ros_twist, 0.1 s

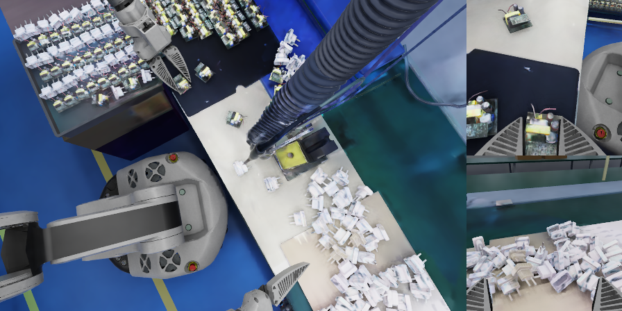R 511 -228 133, 90 -1 -44, -1 -100 0, 119. L 299 395 21, 29 -48 -83, -86 -51 0, 38. Base. Camera 387 35 710, 3 15 -99, 98 -21 0

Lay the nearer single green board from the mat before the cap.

right_twist: {linear: {x: 0.000, y: 0.000, z: 0.000}, angular: {x: 0.00, y: 0.00, z: 0.00}}
right_gripper: {position: 0.119}
left_twist: {linear: {x: -0.010, y: 0.009, z: 0.010}, angular: {x: 0.04, y: 0.01, z: 0.00}}
left_gripper: {position: 0.029}
cmd_vel: {linear: {x: 0.000, y: 0.000}, angular: {z: 0.00}}
